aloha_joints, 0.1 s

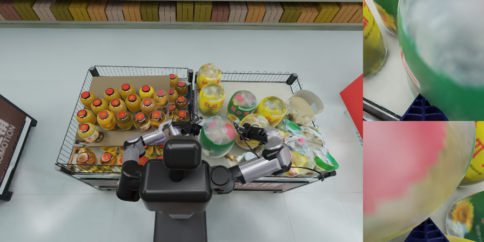R joints 82 -125 -45 -81 -15 -40 -58, 428 -411 273, 50 53 -68, 86 -29 41, 0. L joints -62 24 -58 -81 54 33 92, 461 -174 241, 36 -77 -53, -91 -41 -2, 0. Camera -184 -25 1480, 49 1 -87, 2 -100 0
[-1.074, 0.415, -1.012, -1.416, 0.950, 0.577, 1.598, 0.00, 1.436, -2.179, -0.779, -1.422, -0.263, -0.704, -1.009, 0.00]

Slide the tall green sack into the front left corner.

[-1.068, 0.405, -1.013, -1.440, 0.950, 0.572, 1.584, 0.00, 1.433, -2.167, -0.779, -1.457, -0.256, -0.705, -1.013, 0.00]
